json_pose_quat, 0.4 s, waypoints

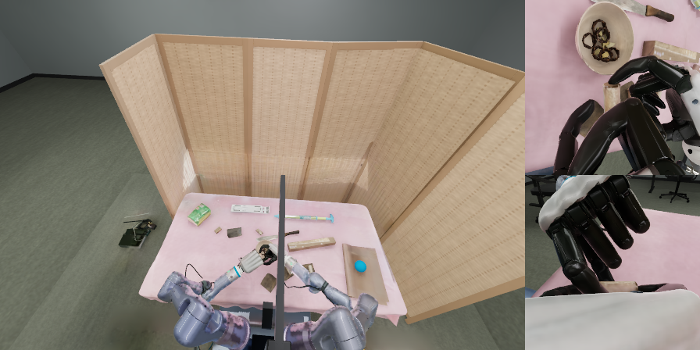R 343 46 129, -33 88 -35, 93 36 0, 48, tips -11 90 121, -24 130 139, -28 80 91, -40 81 72, -56 80 65. L 340 49 127, 21 -55 -81, 28 -76 59, 45, tips 32 89 117, 52 128 131, 42 81 77, 52 80 59, 66 80 48. Camera -103 27 1233, 69 4 -72, 8 -100 2
{"right": {"position": [0.343, 0.046, 0.129], "rotation": [0.471, -0.464, -0.676, -0.326], "gripper": 0.048, "thumb": [-0.011, 0.090, 0.121], "index": [-0.024, 0.130, 0.139], "middle": [-0.028, 0.080, 0.091], "ring": [-0.040, 0.081, 0.072], "little": [-0.056, 0.080, 0.065]}, "left": {"position": [0.340, 0.049, 0.127], "rotation": [0.305, 0.936, 0.168, 0.060], "gripper": 0.045, "thumb": [0.032, 0.089, 0.117], "index": [0.052, 0.128, 0.131], "middle": [0.042, 0.081, 0.077], "ring": [0.052, 0.080, 0.059], "little": [0.066, 0.080, 0.048]}}

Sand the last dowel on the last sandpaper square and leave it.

{"right": {"position": [0.335, 0.020, 0.092], "rotation": [0.404, -0.422, -0.772, -0.250], "gripper": 0.030, "middle": [-0.029, 0.080, 0.091]}, "left": {"position": [0.312, 0.064, 0.125], "rotation": [0.238, 0.957, 0.159, 0.049], "gripper": 0.074, "thumb": [0.035, 0.083, 0.124], "index": [0.052, 0.138, 0.132], "middle": [0.042, 0.081, 0.076]}}
